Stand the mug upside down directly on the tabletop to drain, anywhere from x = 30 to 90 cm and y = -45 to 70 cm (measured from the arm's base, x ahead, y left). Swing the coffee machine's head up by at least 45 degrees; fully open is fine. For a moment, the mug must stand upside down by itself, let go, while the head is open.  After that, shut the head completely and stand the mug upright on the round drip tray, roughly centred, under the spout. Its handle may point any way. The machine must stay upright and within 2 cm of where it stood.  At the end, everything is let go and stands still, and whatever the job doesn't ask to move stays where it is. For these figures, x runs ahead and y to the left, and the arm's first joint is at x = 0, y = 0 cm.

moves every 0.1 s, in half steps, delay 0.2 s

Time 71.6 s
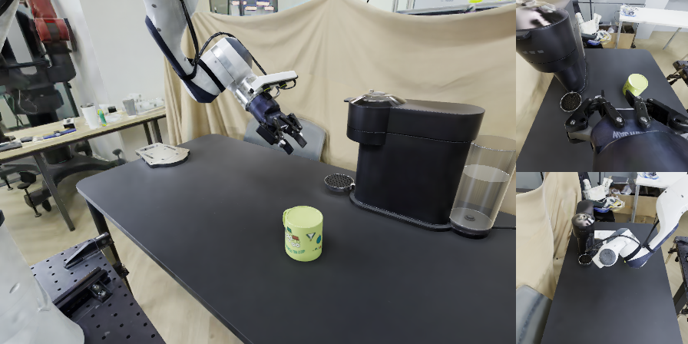C527 R521581415552562441426497432050e444474363

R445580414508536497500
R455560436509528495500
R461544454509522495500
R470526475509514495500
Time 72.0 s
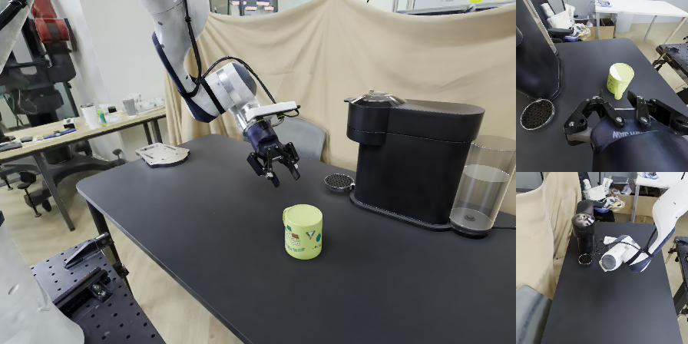C527 R515595402539563432415496447057e447476364

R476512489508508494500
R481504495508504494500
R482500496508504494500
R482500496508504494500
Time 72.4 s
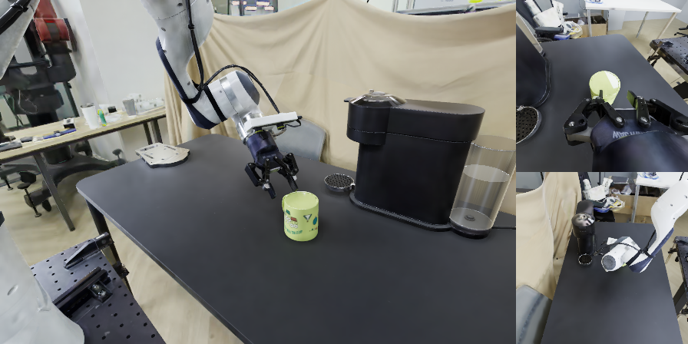C527 R513598399535563431413496451057e448477364

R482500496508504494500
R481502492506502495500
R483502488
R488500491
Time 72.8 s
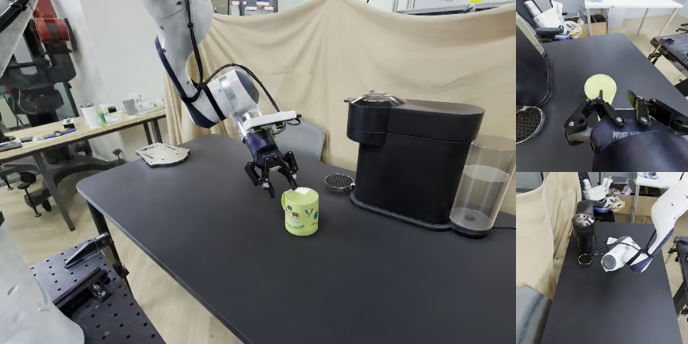C527 R513598400536564432412499453057e447476364

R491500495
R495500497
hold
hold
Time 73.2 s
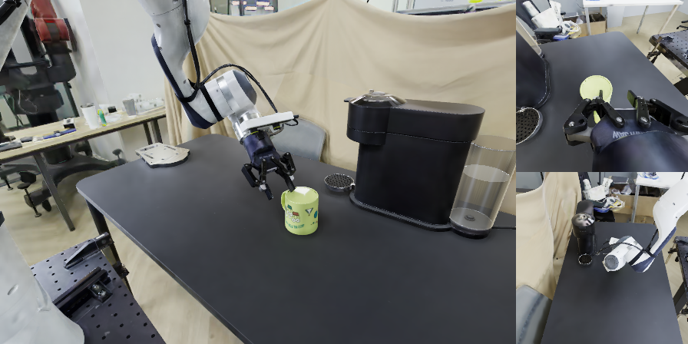C527 R511598398536565433412500453057e447475363

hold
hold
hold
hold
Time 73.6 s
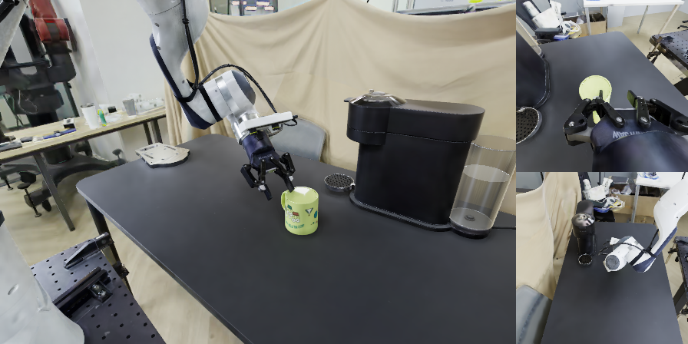C527 R511598398536565433412500452057e446475363

R500490520
R501482537
R499482570500496500500
R503484597499494498500
R503494604496494501500
R504504599492494503500
R506510579491494505500
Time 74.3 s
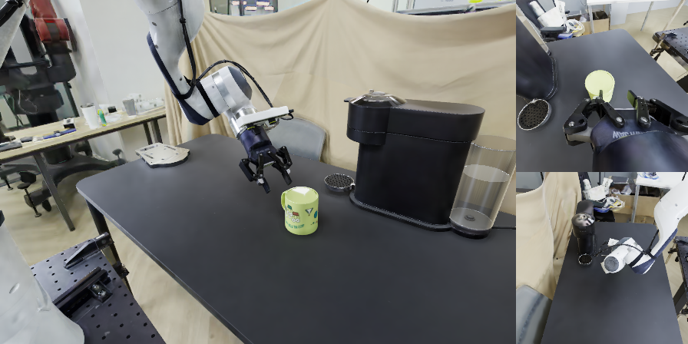C527 R510596408540566436414503450057e445477365

R509512564491496505500
R511506540491498505500
R511500524492500503500
R511494514492502503500
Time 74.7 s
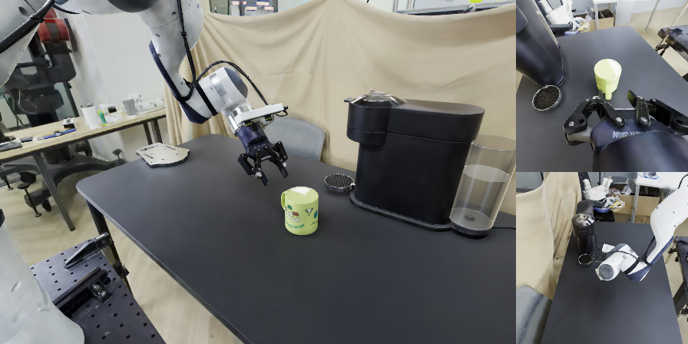C527 R509598418542566437415503447057e444482370

R509492508492502503500
R508490507492500503500
R507492505494500505500
R505494506494500505500
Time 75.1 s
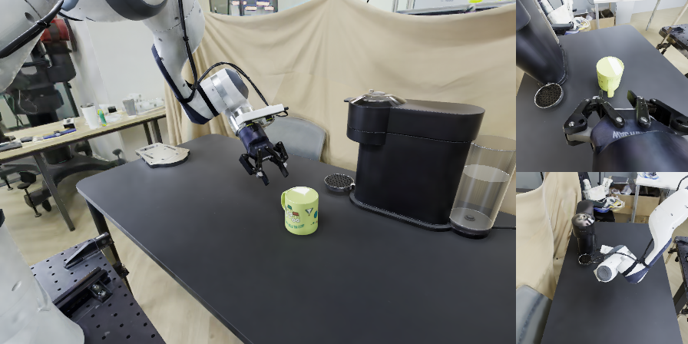C527 R510598419542565437415503447057e444484371

R506494508
R505498506
R502500503
hold
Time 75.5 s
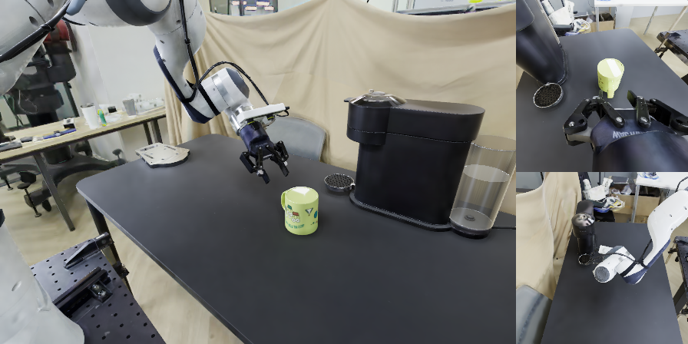C527 R510597420541564435416500446057e445486372

hold
hold
hold
hold
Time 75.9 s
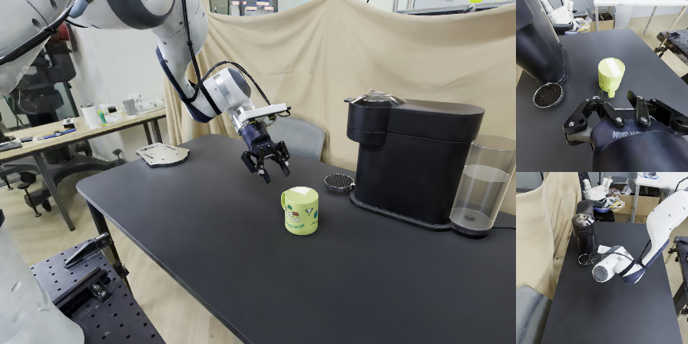C527 R511598420540564435415499447057e445487372

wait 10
R506516488496500495500
R513536477492500493500
R523558464487498490500
R533576458483498485500
R537576463485498484500
R536568469488498484500
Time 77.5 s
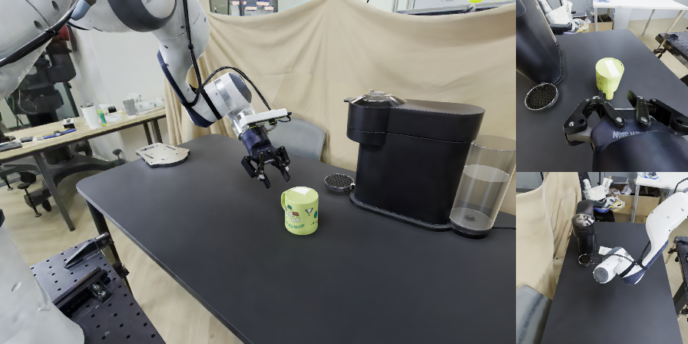C527 R512603415540561432415497447057e446489373

R535550480494496487500
R537536489500496487500
R531522501503496490460
R525516509504496492460
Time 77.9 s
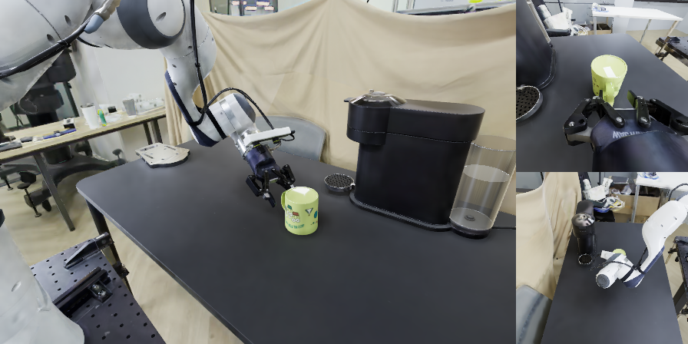C527 R514611408542555428415495447057e448494375

R519512511504496492460
R519512511504496492460
R519512511504496492463
R517512509504496492472
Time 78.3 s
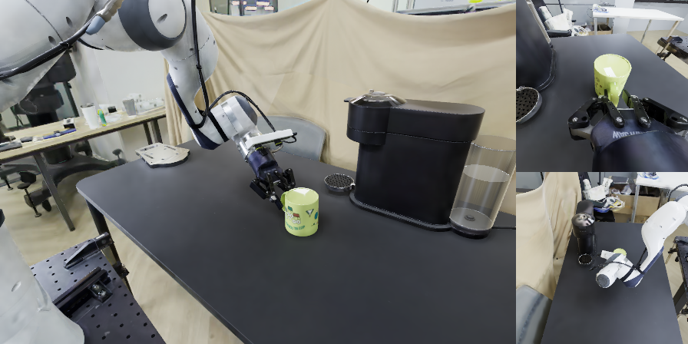C527 R515611407542555428415496447028e448495375

R513500507503498495481
R511486507505500496483
R510464503517502505483
R509440498527504512483
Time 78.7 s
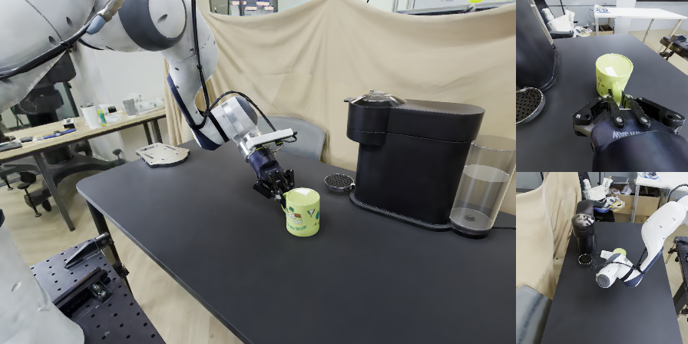C527 R517611408544555429416498446017e448494374

R507424487545508525490
R502412470560510537490
R501408456569510545490
R499408444576510547490
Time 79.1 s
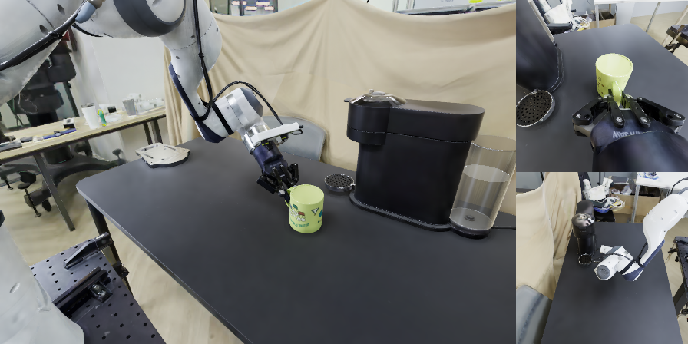C527 R520608410538570439414502449017e451485366

R495416435578510548490
R491426433579508545490
R490440432581506541490
R492450435581506538490
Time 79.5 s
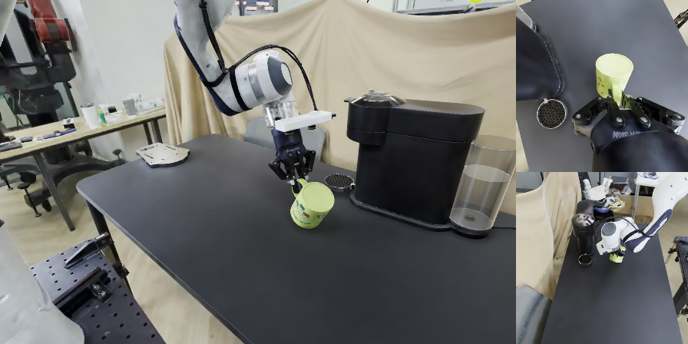C527 R524599404513595472410500457017e456468346

R496464437581506535490
R500472439582506530490
R505482445577504523490
R507490451572504520490
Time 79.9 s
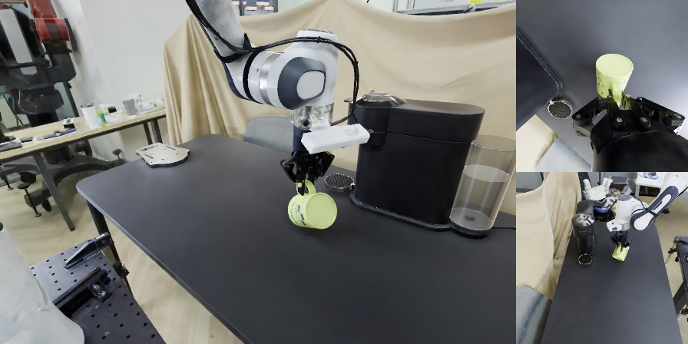C527 R525595395491599515407497463017e458460326

R507500467557502514490
R507508487547500508490e535524432
R505512506532498505490
R500508520521496501490
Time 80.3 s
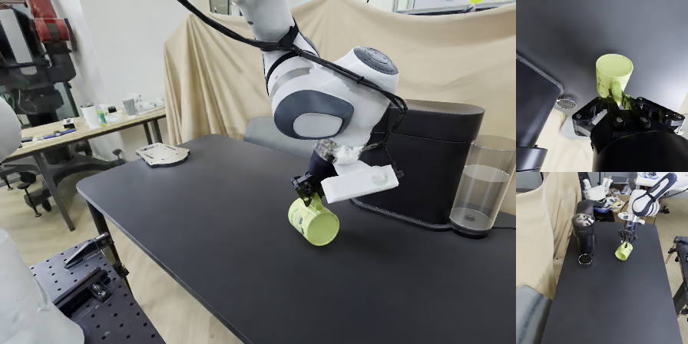C527 R527597385483588544405497468017e463461312

R503502526514496499490
R507496528510496497490
R509498524509496495490
R509504518509496495490
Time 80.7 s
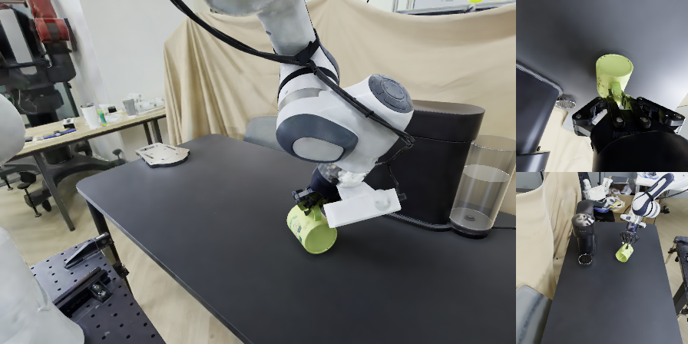C527 R526600385481585549405497468017e466464308

R509504518508496497517
R508504517508496497517
R506504518508496497517
R507502515508496497511
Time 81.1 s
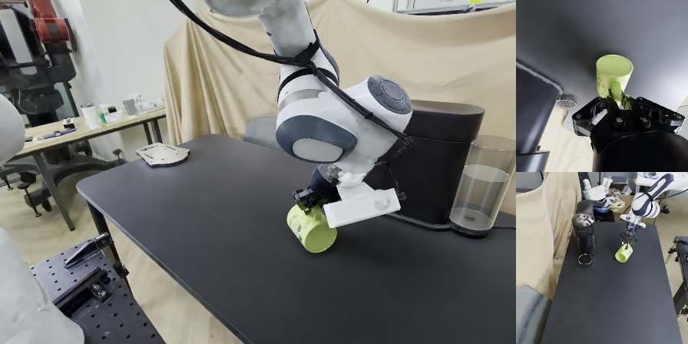C527 R526601385481585549405497468023e467464308

R507490515501496494500
R508482514495496491500
R507476509477496487500
R505472503458496482500
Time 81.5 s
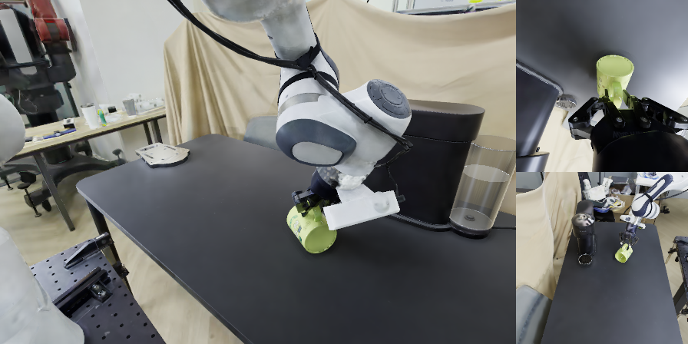C527 R527601386482585549406499467034e467464310

R503472498439498477500
R502470499429500472500
R502470496424502468500
R504472492423504467500
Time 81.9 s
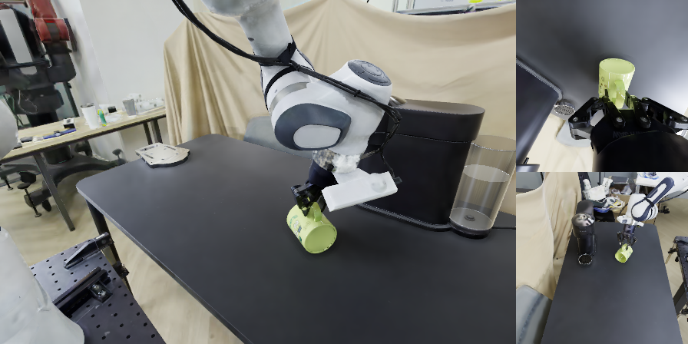C527 R527601386488596526407498464034e462462319

R504476486421504468500
R508478481421506471500
R514480479420506469500
R521484481421506468500
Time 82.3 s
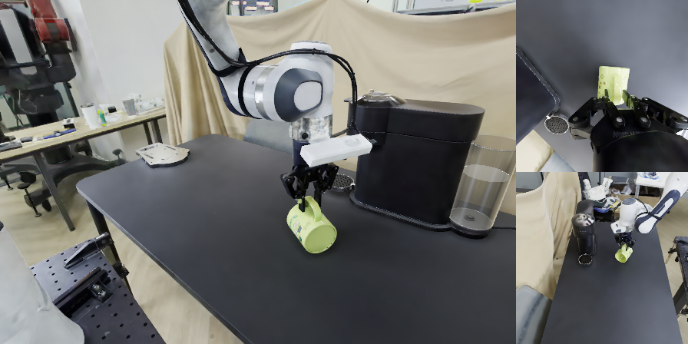C527 R525600386504599486407499463034e454460335

R524490486421506468500
R525496490424506468500
R526498495434504471500
R526496497442504475500
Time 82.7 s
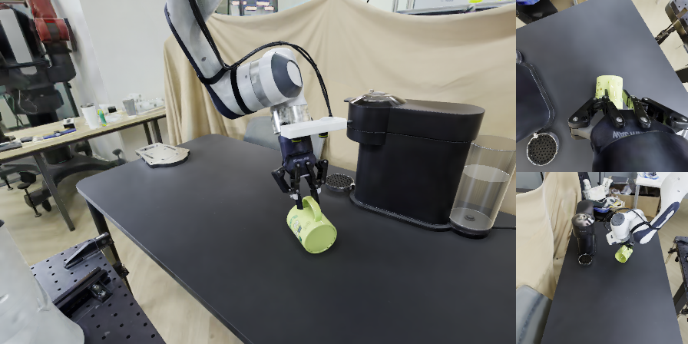C527 R525597384518585450407498464034e451465347

R526494497458504479500
R526490497469504484500
R522494495481504489500
R519496495488504491500
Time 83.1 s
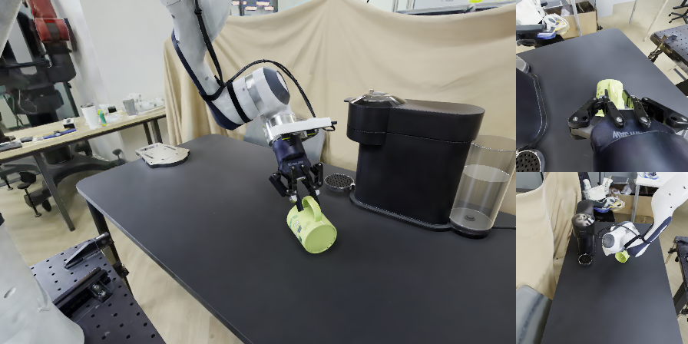C527 R526599384525569432407498464034e452474358

R515498496492504493494
R512498496494504492494
R508498497495504494492
R508500497495504494500
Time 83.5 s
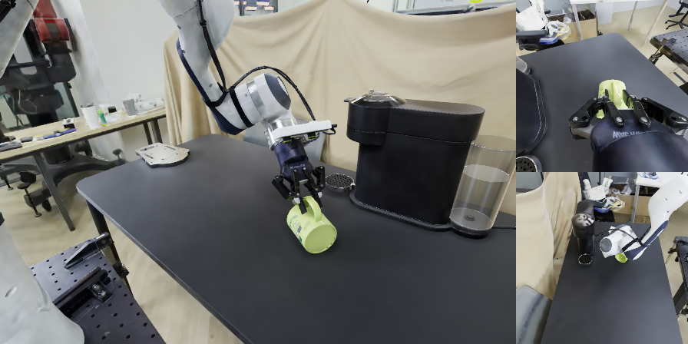C527 R527601384525567430407498464028e452477360

R506500498495504494500
R505506496495504494500
R505506496495504494474
R505506496496502495474
